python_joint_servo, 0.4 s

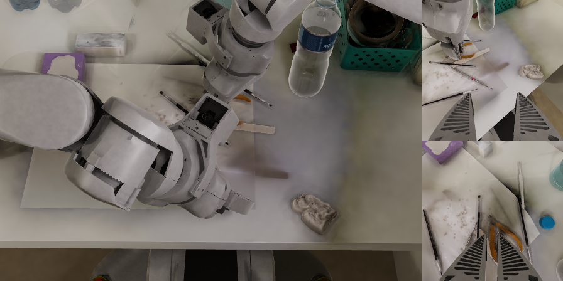R joints -2 -21 -93 -71 100 -66 -14, 579 -3 26, 18 19 -97, 70 -71 -1, 22. L joints -3 48 107 -139 -128 24 63, 393 -10 80, 37 -27 -89, -59 -81 0, 93. Camera 12 -2 792, 55 1 -84, 1 -100 0
right.servo_j([-0.029, -0.366, -1.627, -1.236, 1.740, -1.157, -0.250])
right.gripper.move(0.022)
left.servo_j([-0.053, 0.845, 1.864, -2.426, -2.236, 0.417, 1.098])
left.gripper.move(0.093)

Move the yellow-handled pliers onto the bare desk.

right.servo_j([0.010, -0.355, -1.720, -1.230, 1.777, -1.099, -0.227])
